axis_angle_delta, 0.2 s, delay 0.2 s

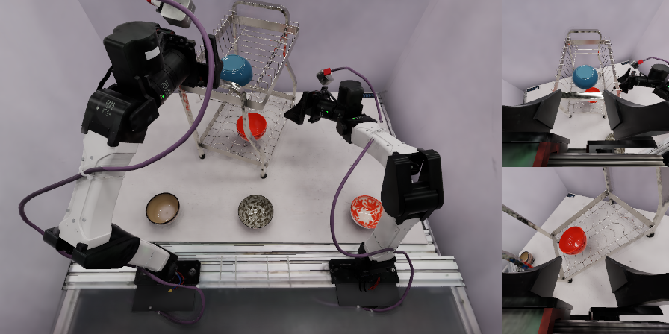R 484 -114 208, 61 75 -25, 63 -66 -42, 85. L 366 140 502, 93 -34 -14, -34 -94 -1, 85. Camera -123 24 856, 51 2 -86, 0 -100 -3

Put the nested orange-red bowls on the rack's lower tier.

right position: -1.5 -1.3 1.9; rotation: 0.19 -0.62 0.76 4.9; gripper: 8.5
left rotation: 0.44 -0.43 -0.79 0.1; gripper: 8.5
